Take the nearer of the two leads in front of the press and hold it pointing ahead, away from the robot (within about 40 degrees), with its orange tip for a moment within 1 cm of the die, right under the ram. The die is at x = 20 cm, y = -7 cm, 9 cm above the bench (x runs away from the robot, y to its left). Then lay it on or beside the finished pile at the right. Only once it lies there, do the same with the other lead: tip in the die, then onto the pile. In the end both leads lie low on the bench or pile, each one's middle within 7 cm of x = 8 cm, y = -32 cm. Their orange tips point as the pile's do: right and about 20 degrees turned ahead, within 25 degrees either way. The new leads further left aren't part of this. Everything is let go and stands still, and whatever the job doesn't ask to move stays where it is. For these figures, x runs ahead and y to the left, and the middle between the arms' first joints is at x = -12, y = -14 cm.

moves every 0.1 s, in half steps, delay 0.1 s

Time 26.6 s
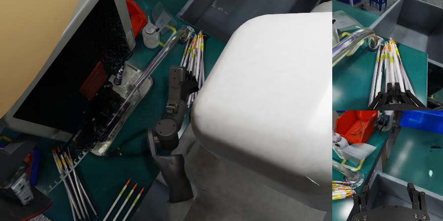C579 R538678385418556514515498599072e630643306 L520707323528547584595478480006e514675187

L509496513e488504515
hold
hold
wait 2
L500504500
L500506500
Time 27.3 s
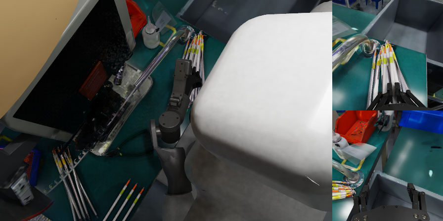C579 R538678385418556514515498599072e630643306 L521707325529547583595480478006e512676190

L500508500
L500508500
L500508500
L500508500
L500510500
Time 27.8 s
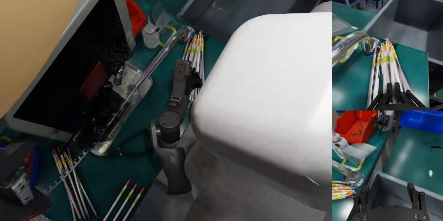C579 R538678385418556514515498599072e630643306 L521709325529547583595480478006e512676190

L500510500
L502508499
L502508499
L502508499
L500510500
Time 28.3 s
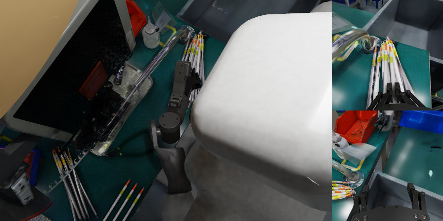C579 R538678385418556514515498599072e630643306 L521710325529547583596480478006e512676191

L500500500
L500500500
hold
hold
hold
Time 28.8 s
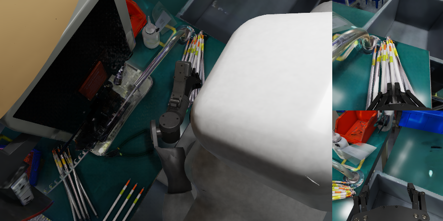C579 R538678385418556514515498599072e630643306 L521711325529547583595480478006e512676191

L500500500500500500514
L500500500500500500509
L500498500500500500506
hold
L499484498500500500507
L498470497500500500507
